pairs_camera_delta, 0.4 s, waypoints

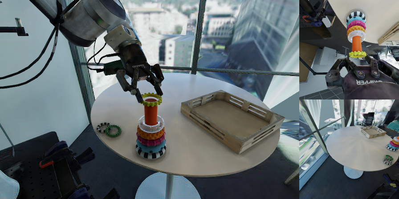R 2 -8 444, 39 89 -25, 85 -24 47, 65. Camera 416, 0 -87 -49

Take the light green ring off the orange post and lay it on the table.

position x=+18 y=-65 z=+34 rotation rx=-0.5 ry=+0.2 rz=-1.0 grip=-20
